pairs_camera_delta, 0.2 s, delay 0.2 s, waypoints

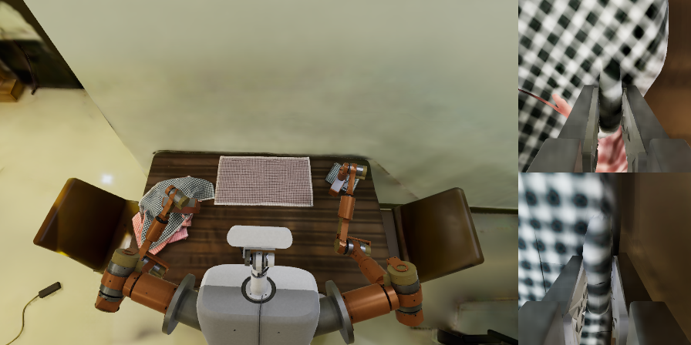R 415 73 1575, 12 33 94, -52 83 -22, 8. L -357 202 1475, 2 45 89, 100 3 -4, 8. Camera 1427, -1 -50 -86

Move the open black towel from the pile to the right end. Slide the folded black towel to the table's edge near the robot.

R: position x=-5 y=+6 z=-24 rotation rx=-0.5 ry=+0.7 rz=-0.1 grip=-8 | L: position x=-1 y=-6 z=-6 rotation rx=+0.4 ry=-0.5 rz=-0.3 grip=-8
